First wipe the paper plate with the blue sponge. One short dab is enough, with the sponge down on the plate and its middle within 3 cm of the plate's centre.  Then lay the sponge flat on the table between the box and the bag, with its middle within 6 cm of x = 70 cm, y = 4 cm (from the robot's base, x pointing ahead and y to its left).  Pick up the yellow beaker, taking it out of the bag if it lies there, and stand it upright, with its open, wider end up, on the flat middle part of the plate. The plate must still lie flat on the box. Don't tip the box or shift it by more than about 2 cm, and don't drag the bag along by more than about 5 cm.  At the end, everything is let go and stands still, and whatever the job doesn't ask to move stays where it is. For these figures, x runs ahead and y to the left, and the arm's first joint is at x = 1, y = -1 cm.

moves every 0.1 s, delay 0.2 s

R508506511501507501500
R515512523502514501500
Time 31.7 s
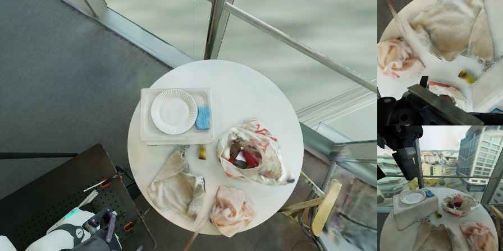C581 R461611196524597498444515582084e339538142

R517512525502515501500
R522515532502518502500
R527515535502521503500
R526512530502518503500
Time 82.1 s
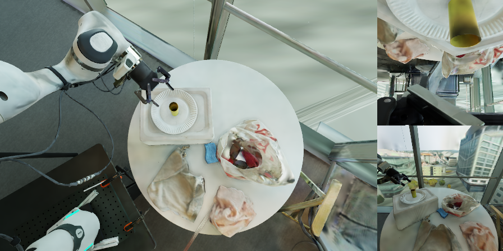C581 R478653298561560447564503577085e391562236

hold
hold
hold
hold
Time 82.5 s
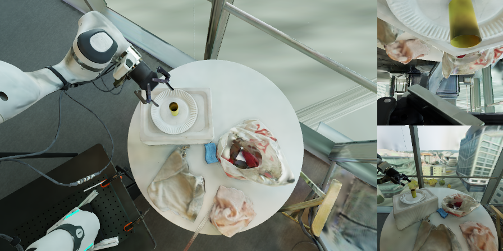C581 R478653298560560447564503577085e391562236

hold
hold
hold
hold
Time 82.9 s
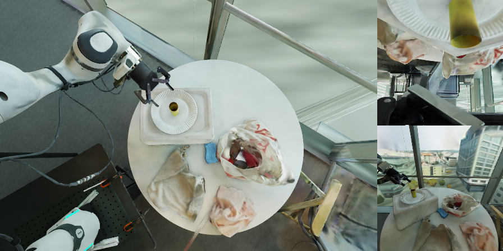C581 R478653298560560447564503577085e391562236

done
